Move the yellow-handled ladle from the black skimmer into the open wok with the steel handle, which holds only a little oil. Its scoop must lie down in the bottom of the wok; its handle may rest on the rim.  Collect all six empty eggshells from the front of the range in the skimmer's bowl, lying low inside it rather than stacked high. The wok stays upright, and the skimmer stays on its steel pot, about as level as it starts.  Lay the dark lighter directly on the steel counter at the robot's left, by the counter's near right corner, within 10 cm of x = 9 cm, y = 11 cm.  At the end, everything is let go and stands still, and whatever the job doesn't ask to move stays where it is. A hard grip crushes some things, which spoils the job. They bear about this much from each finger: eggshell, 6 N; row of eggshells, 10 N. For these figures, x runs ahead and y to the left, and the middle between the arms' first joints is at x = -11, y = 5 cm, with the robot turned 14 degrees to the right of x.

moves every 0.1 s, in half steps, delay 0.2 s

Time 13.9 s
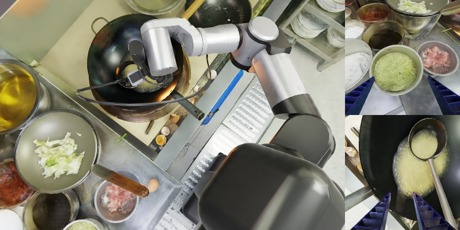C578 R489701323492599509460489591045e553643325 L430704171458558569585500552104e523651107

R487534366485548497505
R481550374491548502500
R483580388498544507500e473530478
R484600405503544513500e482532479
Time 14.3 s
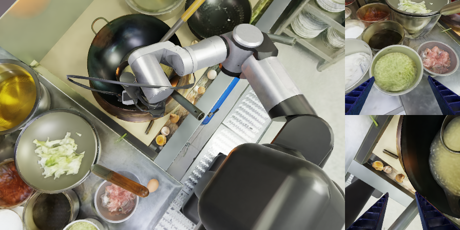C578 R488705295495600497500503600054e545646321 L430704171458558569585500552104e523651107

R495612425507542518500
R502618429507538520500
R506592449505528515500
R508562464502516509500
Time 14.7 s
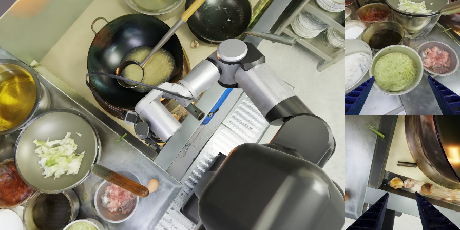C578 R484726277482598505534502594054e542655316 L430704171458558569585500552104e523651107

R502528487502508506500
R506510492
hold
hold
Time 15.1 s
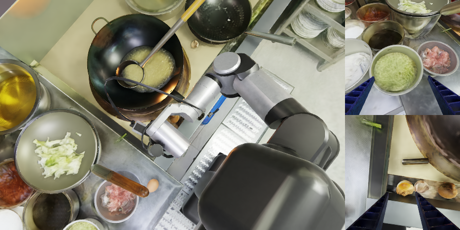C578 R484737272477597509544502590054e543664311 L430704171458558569585500552104e523651107

hold
R498510501
R495518504503500497500
R492538507503500495500
R487552506505500496500
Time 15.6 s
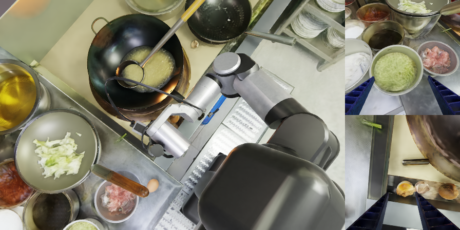C578 R484738272477597509545502589054e543664311 L430704171458558569585500552104e523651107

R491552508
R494544505
R504528502
R515514493
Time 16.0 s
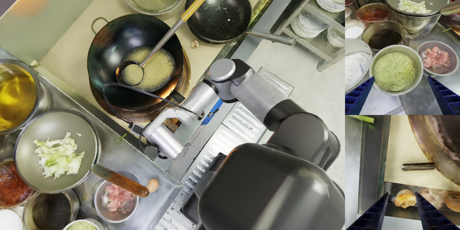C578 R482747273478597511545499590054e541667308 L430704171458558569585500552104e523651107

R521508487
R522508489
R519508491
R516506494
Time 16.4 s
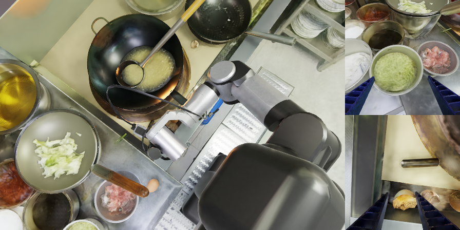C578 R484750272478597511545499589054e543669307 L430704171458558569585500552104e523651107

R509502498
R504502499
hold
hold
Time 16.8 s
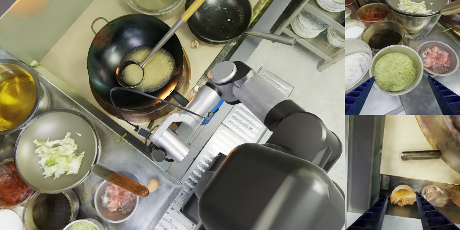C578 R487751270479597511545499589054e544670308 L430704171458558569585500552104e523651107

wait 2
R503500497
R508498493
R509498498500500500494
R505498503500500500494
R502500506500500500491
